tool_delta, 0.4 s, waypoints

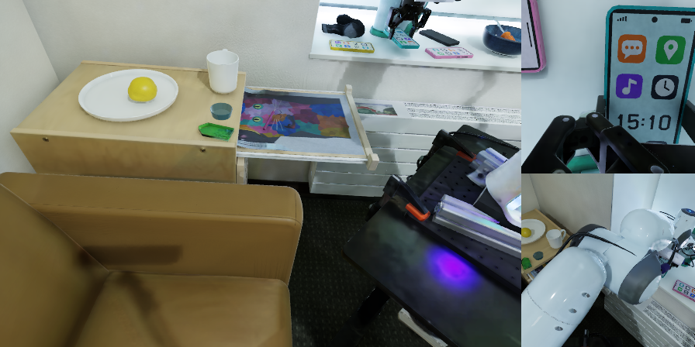R 536 416 1117, 0 100 -1, -100 0 -7, 73. Camera 490, 4 72 69, 100 -6 0

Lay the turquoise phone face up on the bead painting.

R508499478501502501460
